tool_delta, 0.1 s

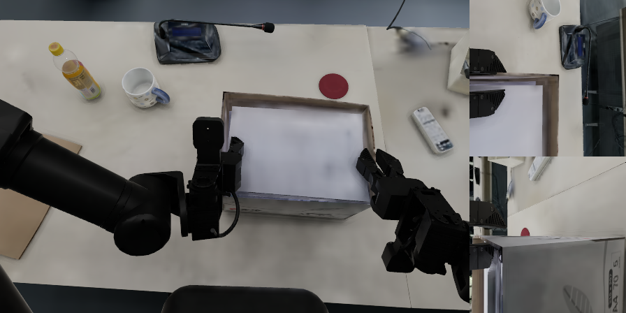R 278 646 227, 4 64 77, -100 -1 6, 22. L -39 646 264, 4 73 68, 100 0 -6, 21. Camera 848, -3 94 34, 100 3 0

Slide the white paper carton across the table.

R499497501501500500498 L500500500500500500499
